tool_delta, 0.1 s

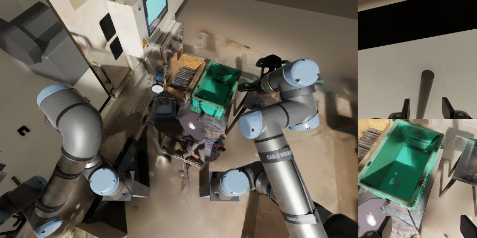R 332 585 454, 1 87 49, 100 0 -3, 87. L -777 864 47, -53 79 33, -53 0 -85, 45. Camera 1017, 0 89 46, 100 0 0

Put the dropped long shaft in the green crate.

R500500500500500500501 L500500516499501500460
